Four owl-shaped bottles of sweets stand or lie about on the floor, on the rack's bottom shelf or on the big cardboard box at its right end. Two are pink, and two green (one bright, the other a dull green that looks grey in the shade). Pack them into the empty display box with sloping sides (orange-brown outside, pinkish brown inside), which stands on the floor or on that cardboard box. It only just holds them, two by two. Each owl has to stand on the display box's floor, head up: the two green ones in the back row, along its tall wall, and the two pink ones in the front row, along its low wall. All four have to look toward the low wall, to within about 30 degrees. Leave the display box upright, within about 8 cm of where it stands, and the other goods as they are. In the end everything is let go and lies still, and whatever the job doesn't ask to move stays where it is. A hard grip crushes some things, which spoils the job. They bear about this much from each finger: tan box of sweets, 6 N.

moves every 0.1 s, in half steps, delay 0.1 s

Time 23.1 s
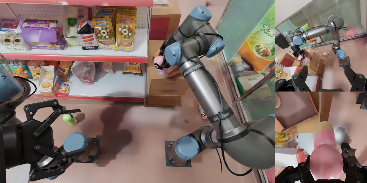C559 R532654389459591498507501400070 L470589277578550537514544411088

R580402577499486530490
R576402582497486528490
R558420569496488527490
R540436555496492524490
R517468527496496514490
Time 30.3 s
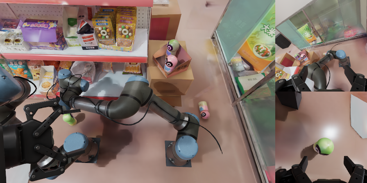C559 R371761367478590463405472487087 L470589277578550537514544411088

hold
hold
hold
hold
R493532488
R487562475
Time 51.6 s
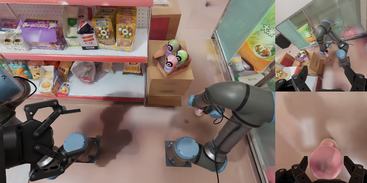C559 R638784383502599514487514402087 L470589277578550537514544411088

hold
hold
hold
R500500500500500500460
R500498500500500500460
R500498500500500500460
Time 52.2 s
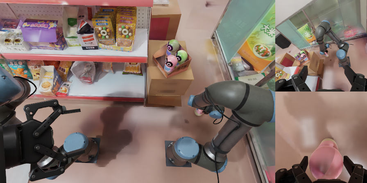C559 R638784383502599514487514402079 L470589277578550537514544411088

R500498500500500500460
R498478501500500500460
R498458501500500500460
R491420511499496498490
R484400521497494497490
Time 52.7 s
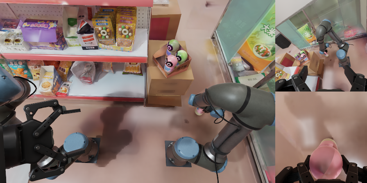C559 R638779383502599514488514402073 L470589277578550537514544411088

R469376534495488497490
R461368540495486497490
R454360541493482495490
R454360536493480495490
R456356526493478495490
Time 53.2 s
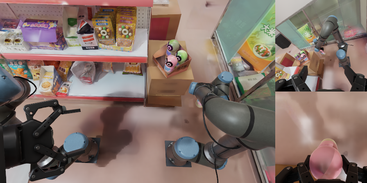C559 R630751390503600509498509400073 L470589277578550537514544411088

R460356520495476494490
R460352515496476493490
R461354512498476494490
R461352506496476495490
R460352505497476497490
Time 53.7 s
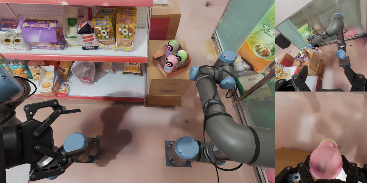C559 R620718394506600506517505402072 L470589277578550537514544411088

R457352502497476497490
R455354499499476496490
R452354498499474496490
R448356499499472498490
R442358502500472500490
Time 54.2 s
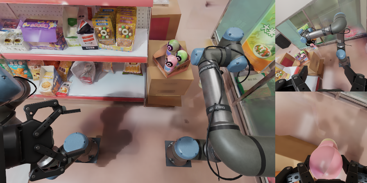C559 R610684394508600506536502407072 L470589277578550537514544411088

R437360503500472500490
R428366508500472500490
R422370513500470503490
R410380523499470506490
R405386530499470506490
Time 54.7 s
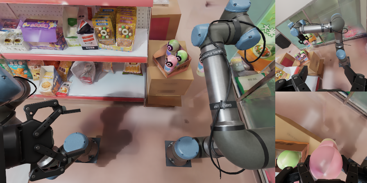C559 R594653395505600507556503418072 L470589277578550537514544411088

R394402541501470507490
R388412549502470509490
R381432563502472509490
R378446573502474509490
R380468587502478509490
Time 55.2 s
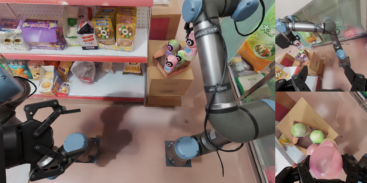C559 R569632406497600508574508433072 L470589277578550537514544411088

R381480594503480510490
R393498597504486507490
R405506595504488507490
R434512574503494503490
R454510554
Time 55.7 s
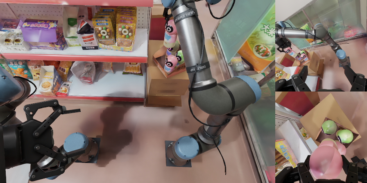C559 R545630427490599510581514443072 L470589277578550537514544411088

R480506522
R491502511
hold
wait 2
R511520491500498503490
R520538481
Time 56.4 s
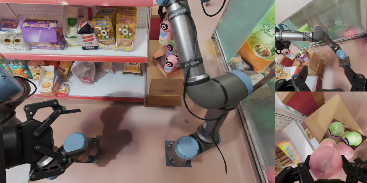C559 R541631431489599510581515444072 L470589277578550537514544411088

R519574482
R506594492
R500604500
R500596500
R500584500
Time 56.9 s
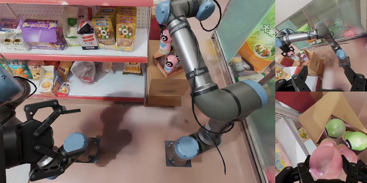C559 R543649429488599510582515444072 L470589277578550537514544411088

R502580499
R498568501
R495562504
R491550511
R486544514
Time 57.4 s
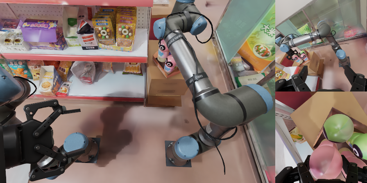C559 R543666430488599510582515444072 L470589277578550537514544411088

R489536512
R492534506
R498526501
R500518500
R500510500501498502514
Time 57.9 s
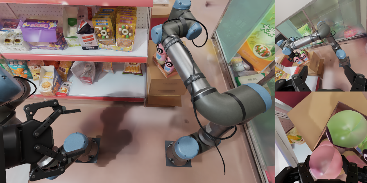C559 R541673432488599510582516444072 L470589277578550537514544411088

R500504500501498502509
R500500500501500502509
hold
hold
hold
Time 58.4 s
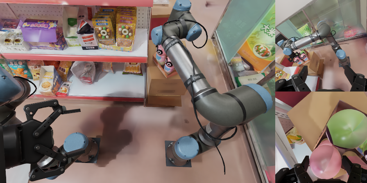C559 R541674431487599511582516445081 L470589277578550537514544411088

hold
R503480497
R506458495
R511418491
R514396488
R519392489499500498506
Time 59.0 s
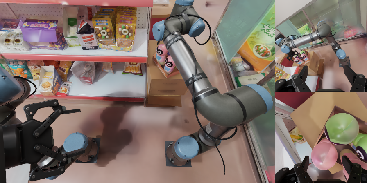C559 R543665430488599511582516445081 L470589277578550537514544411088

R521406491499500498506
R513444494499500498506
R504478499
hold
hold
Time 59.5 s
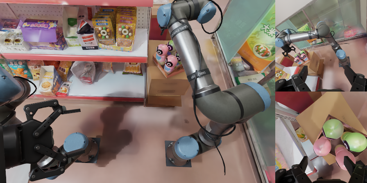C559 R546650428488599510582516445087 L470589277578550537514544411088

hold
hold
hold
hold
hold
